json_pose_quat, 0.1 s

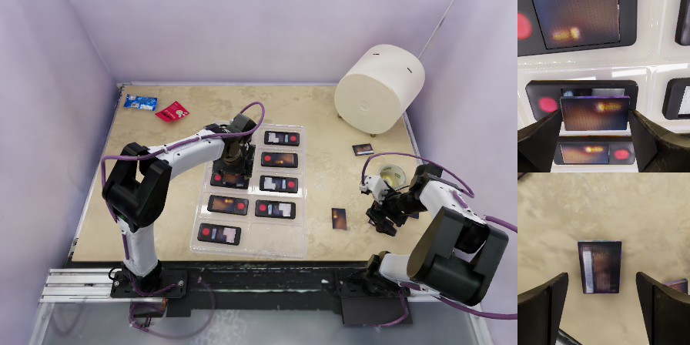R 184 -374 28, 20 28 -94, 82 -57 0, 70. L 333 84 46, 33 -3 -94, -13 -99 -1, 69. Camera -111 11 859, 48 -1 -88, 0 -100 1
{"right": {"position": [0.184, -0.374, 0.028], "rotation": [0.080, -0.872, -0.457, -0.155], "gripper": 0.070}, "left": {"position": [0.333, 0.084, 0.046], "rotation": [0.004, 0.984, -0.064, 0.168], "gripper": 0.069}}

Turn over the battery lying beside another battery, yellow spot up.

{"right": {"position": [0.183, -0.373, 0.016], "rotation": [0.082, -0.872, -0.457, -0.153]}, "left": {"position": [0.333, 0.085, 0.041], "rotation": [0.005, 0.984, -0.069, 0.163], "gripper": 0.055}}
